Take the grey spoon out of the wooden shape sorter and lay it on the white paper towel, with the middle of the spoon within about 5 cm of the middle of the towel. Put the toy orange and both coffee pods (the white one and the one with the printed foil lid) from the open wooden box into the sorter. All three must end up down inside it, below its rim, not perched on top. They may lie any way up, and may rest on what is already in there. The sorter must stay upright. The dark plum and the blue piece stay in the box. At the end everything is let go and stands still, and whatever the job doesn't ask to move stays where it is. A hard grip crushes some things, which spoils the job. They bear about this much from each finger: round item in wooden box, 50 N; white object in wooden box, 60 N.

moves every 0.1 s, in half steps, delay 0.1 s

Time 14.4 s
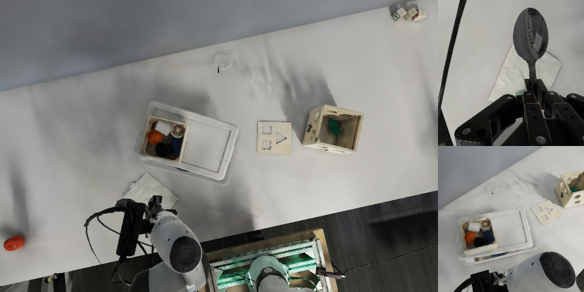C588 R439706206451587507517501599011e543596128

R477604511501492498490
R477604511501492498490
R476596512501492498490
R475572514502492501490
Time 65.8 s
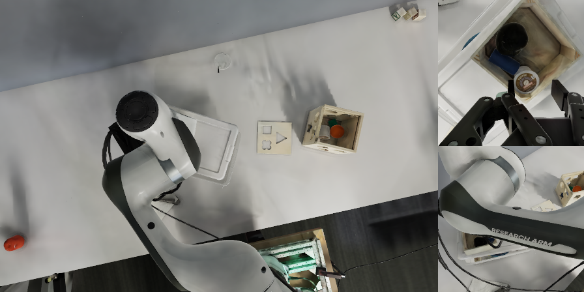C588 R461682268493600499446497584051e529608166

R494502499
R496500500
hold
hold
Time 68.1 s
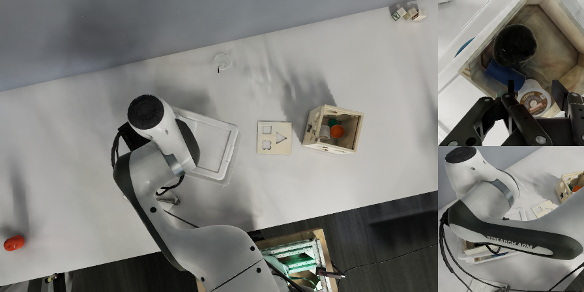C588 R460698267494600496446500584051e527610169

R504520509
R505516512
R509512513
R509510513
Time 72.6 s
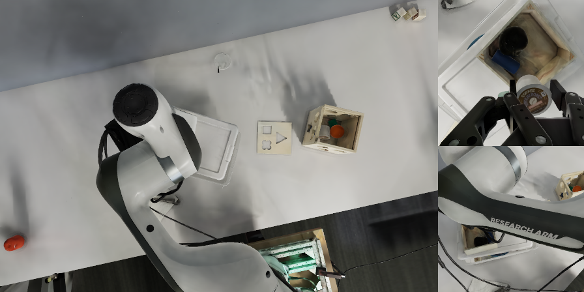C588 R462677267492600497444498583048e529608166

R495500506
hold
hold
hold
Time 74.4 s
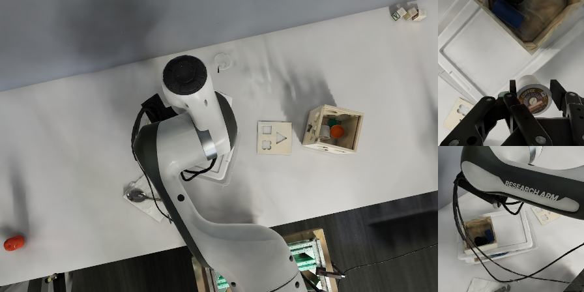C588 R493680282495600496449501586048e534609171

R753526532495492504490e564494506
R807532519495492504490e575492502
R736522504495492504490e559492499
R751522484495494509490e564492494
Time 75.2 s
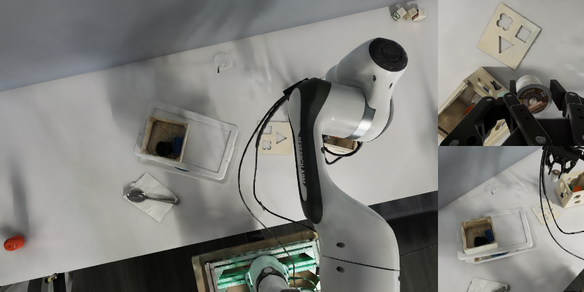C588 R575688282491599491450503586048e553609173

R655512433501492507490e540490478
R637510433501492507490e536490478
R602508444501492507490e528492481
R554504465502492505490e515492483
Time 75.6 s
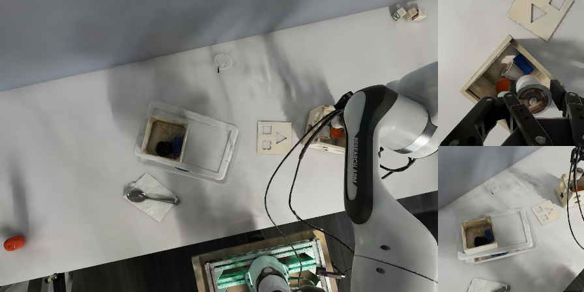C588 R599689274488599490450503587048e559609171

R514500482503492504490
R490498493503492504490
R486498497503492504490
R488498496503492504490
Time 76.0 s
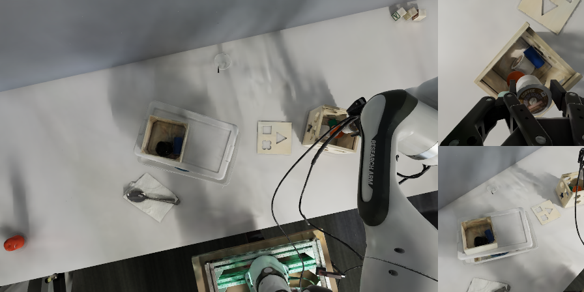C588 R602690272487599491450502586048e561608170

R491498495502492501490
R494498495502494501490
R496498495
hold
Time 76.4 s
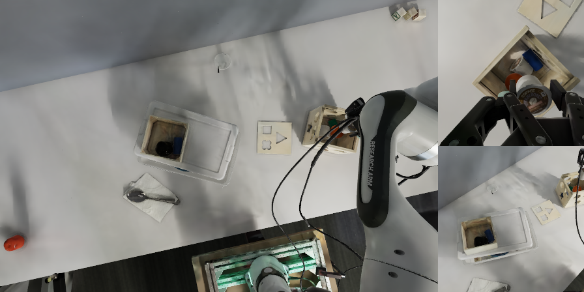C588 R600689271487599491447501585048e561608170

hold
R505502503
R505504503
R506504505
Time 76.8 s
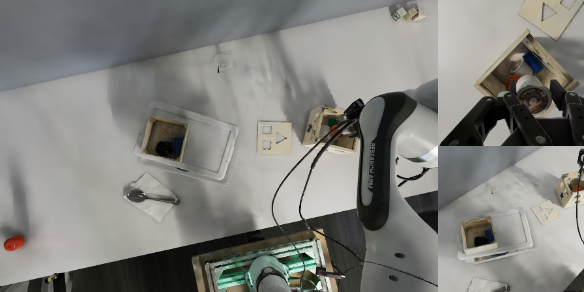C588 R600689271486599491447501585048e561608169

R506502505
R504502505
R504502502
R504502502
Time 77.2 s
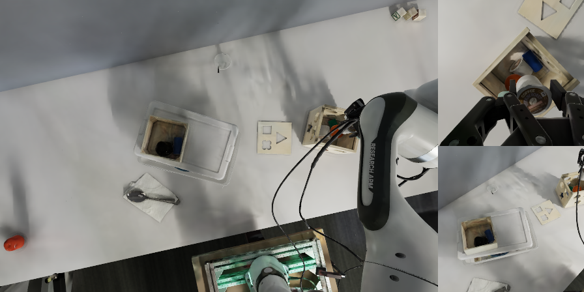C588 R600689271486599491447500585048e561608169

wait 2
R498528499
R495552497
R492578494
R488590492
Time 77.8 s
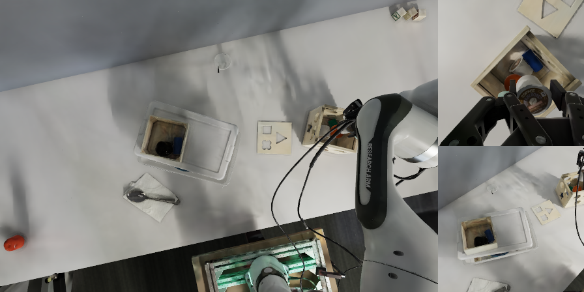C588 R600694271487599492447500585047e561608169

R492568494
R492562494
R491554495
R490550497
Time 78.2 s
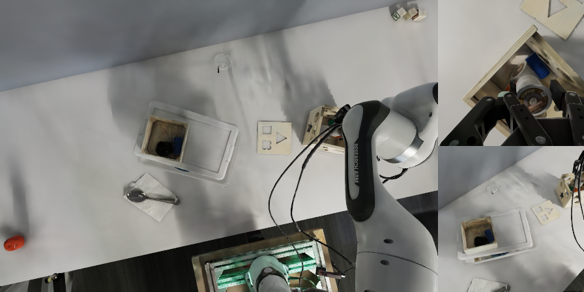C588 R599705270487599491447501585047e561608170

R490546497
R491540500
R493534501
R494524504
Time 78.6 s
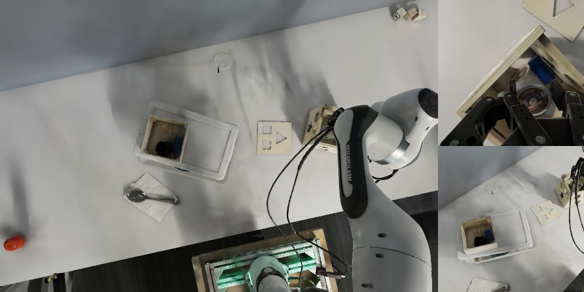C588 R598711269488599491447501585047e561608170

R495520504
R495518506
R493520505
R493522505
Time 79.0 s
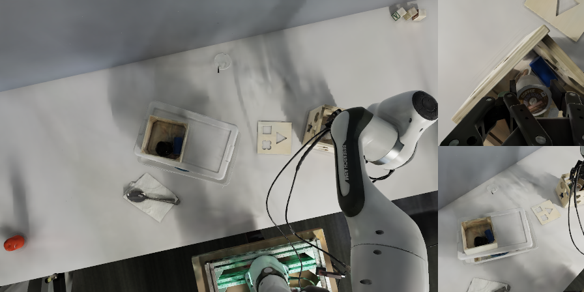C588 R598714269488599491447501585047e560609171

R493522505
R495516506
R495510506
R495504509
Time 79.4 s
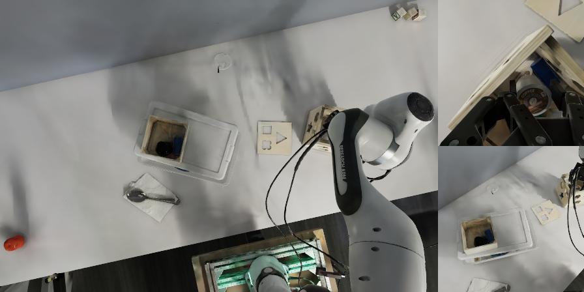C588 R598716268488599491447502585047e560609171

R495502509
R495502509
R494502508
R496502507
R499502506
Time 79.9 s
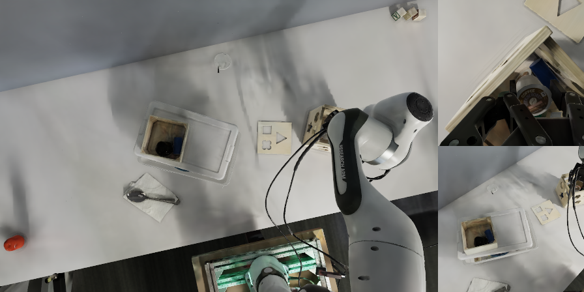C588 R597716269487599491447501585047e560609171

R503500504
R504500502
R504500502
R503500504
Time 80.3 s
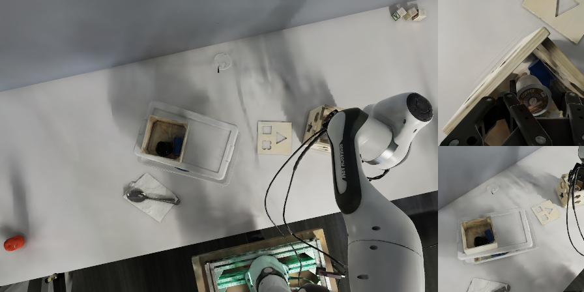C588 R597717269487599491447500585047e560609172

hold
hold
hold
hold
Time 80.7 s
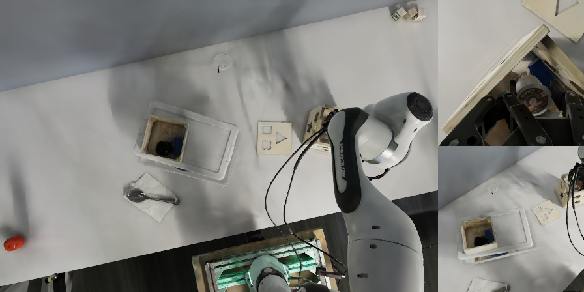C588 R597717269487599491447501585047e560609172

hold
hold
R499498497500500500514
R499498497500500500511
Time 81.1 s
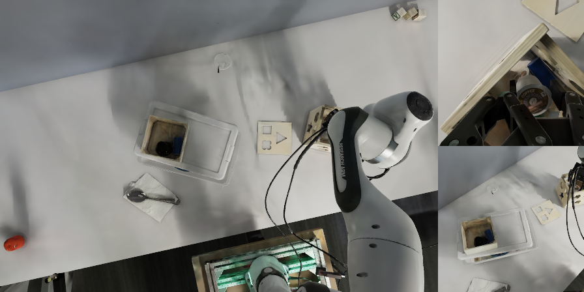C588 R597717270487599491447500585047e560610172

R499498497499500502511
R499498497499500502506
hold
hold
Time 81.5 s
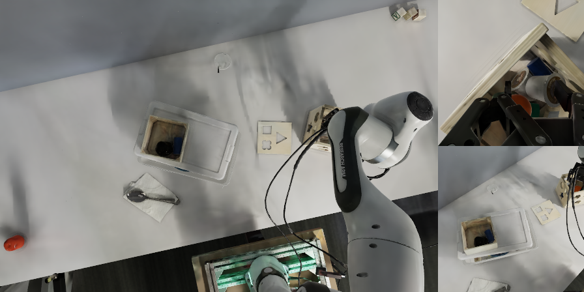C588 R597717270487599492447500585058e560610172

hold
hold
hold
hold
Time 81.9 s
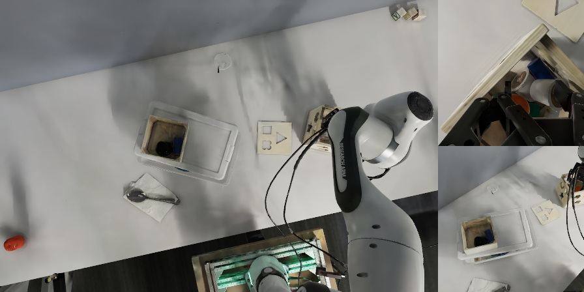C588 R597717269487599491447500585058e560610172

hold
R502484501
R505468503
R507454504
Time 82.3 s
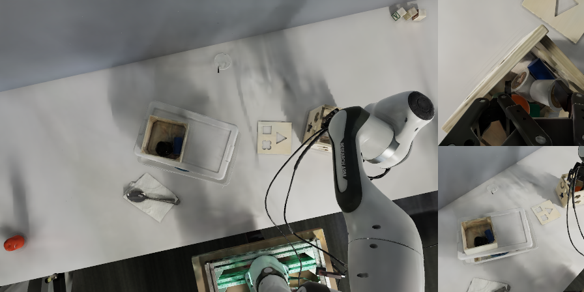C588 R597715269486599491447501585058e560610172

R509446505
R508442502501500498514
R507440499501500498514
R508432497501500498512
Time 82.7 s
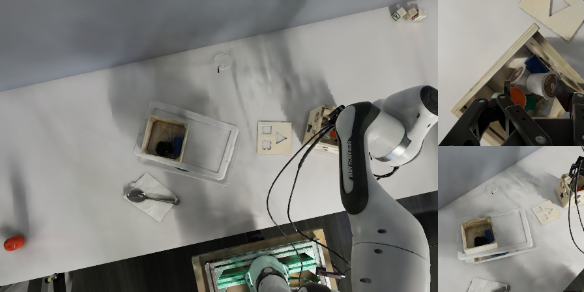C588 R598708271486599491447500585069e561609172

R510426498
R511444497
R509466496
R508486493
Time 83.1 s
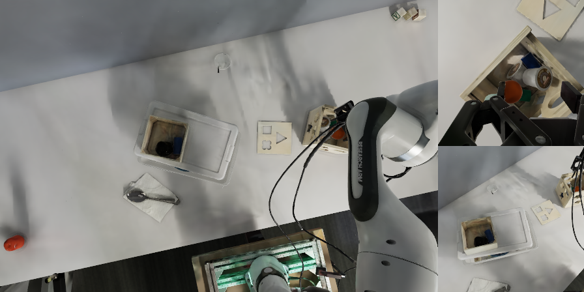C588 R599699272485599492447499584073e561608170

R506498492
R505500491
R503500495
R500500496
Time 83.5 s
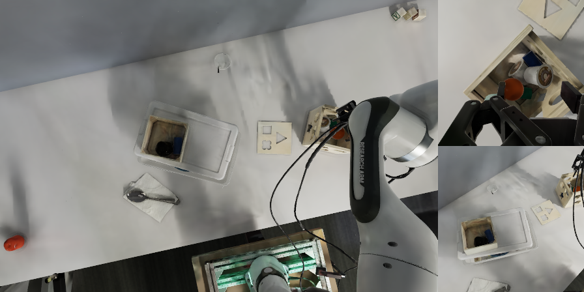C588 R600699271486599491446500584073e561608170

R497500496
R496500498
R495498497
R495498497
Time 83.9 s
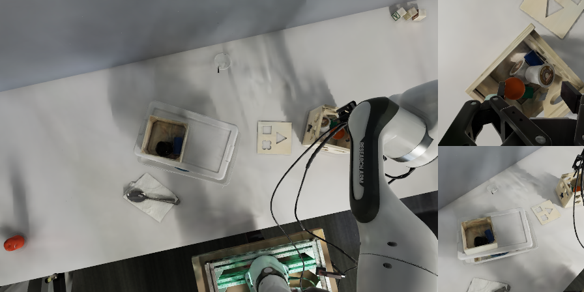C588 R600699271487599491446500584073e561608170

R495500497
hold
hold
hold
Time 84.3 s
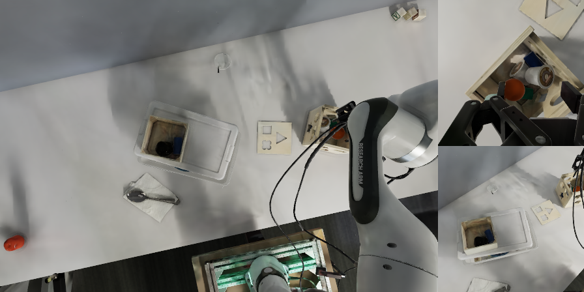C588 R599699271487599491447500585073e561608170

hold
hold
R503500504
R503500504
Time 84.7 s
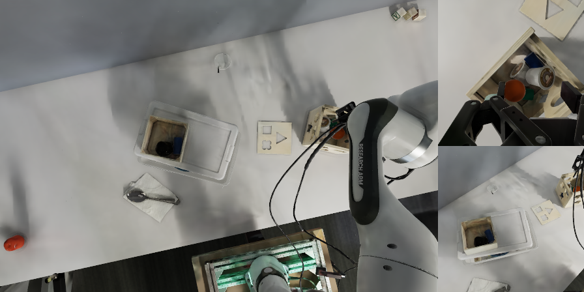C588 R599699270486599491447500585073e561608169

R503500504
R503500504
R503500504
R501500503
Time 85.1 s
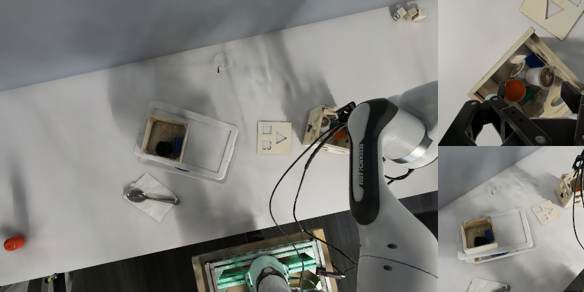C588 R599699270487599491447500585073e561608169

hold
hold
hold
hold
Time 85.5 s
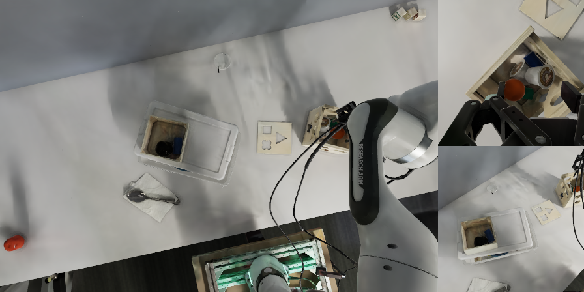C588 R599699271487599491447500585073e561608169

hold
hold
hold
hold
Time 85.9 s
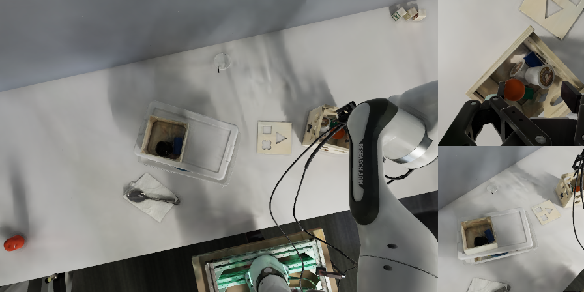C588 R599699271487599491447500585073e561608169

done
